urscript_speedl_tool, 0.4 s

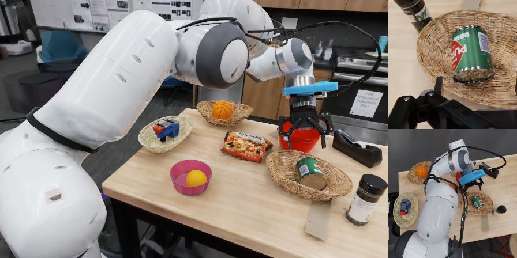R 340 394 591, 0 72 -69, -96 20 21, 88. Camera 482, 1 49 87, 100 -2 0

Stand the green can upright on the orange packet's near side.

speedl(in_tool([0.005, 0.003, 0.047, 0.04, 0.02, -0.05]), a=5)
rq_move(1)
